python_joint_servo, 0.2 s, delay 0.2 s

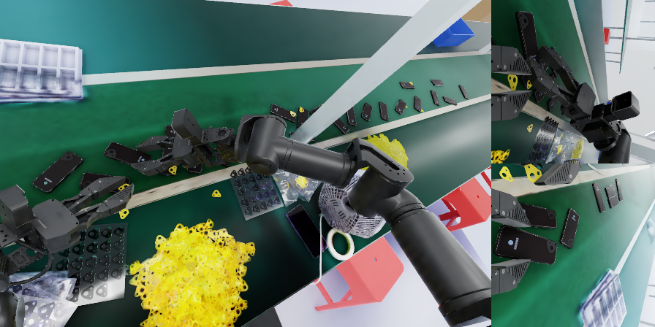R joints -69 -23 84 -72 -68 24 15, 583 110 61, 30 74 -60, 89 -44 -10, 50. L joints -12 39 -7 -95 31 25 -58, 500 163 105, 38 -87 -30, -87 -45 19, 24. Camera 297 162 691, 26 -46 -85, -38 -86 34
right.servo_j([-1.199, -0.405, 1.473, -1.261, -1.182, 0.425, 0.265])
right.gripper.move(0.050)
left.servo_j([-0.201, 0.687, -0.124, -1.653, 0.543, 0.430, -1.017])
left.gripper.move(0.024)

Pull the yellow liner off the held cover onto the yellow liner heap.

right.servo_j([-1.183, -0.349, 1.486, -1.179, -1.138, 0.383, 0.235])
right.gripper.move(0.008)
left.servo_j([-0.117, 0.710, -0.101, -1.753, 0.547, 0.444, -0.976])
left.gripper.move(0.017)
